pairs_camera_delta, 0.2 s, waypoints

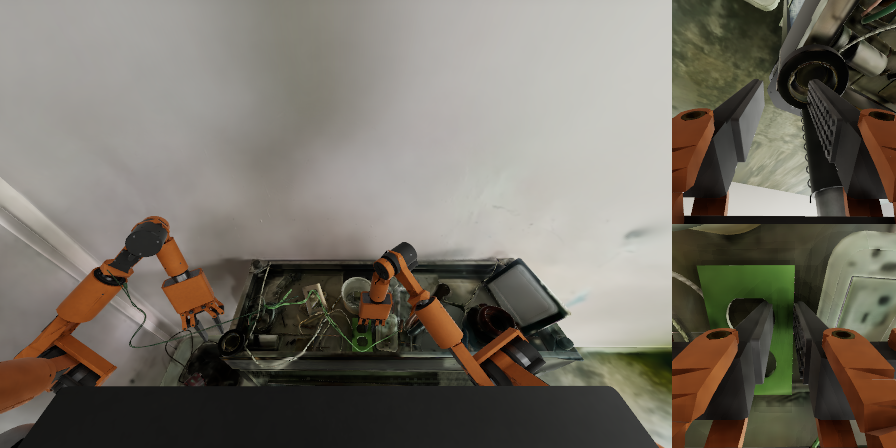R 110 341 752, 0 73 69, 100 4 -4, 15. L -339 298 630, 16 89 43, 89 -31 33, 33. Base. Camera 795, 0 -73 -69

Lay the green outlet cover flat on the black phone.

R: position x=-8 y=-12 z=-20 rotation rx=-0.2 ry=+1.6 rz=+1.4 grip=-5 | L: position x=+0 y=+0 z=+0 rotation rx=+0.0 ry=-0.1 rz=+0.0 grip=+1
